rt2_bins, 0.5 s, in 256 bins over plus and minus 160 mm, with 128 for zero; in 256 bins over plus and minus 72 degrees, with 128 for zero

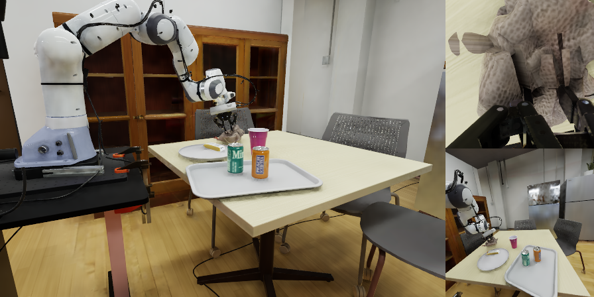R 732 326 63, 32 13 -94, -87 44 -24, 32. Camera 118 -954 317, 40 88 -25, 91 -41 0

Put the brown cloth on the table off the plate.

0 128 127 131 128 128 128 30
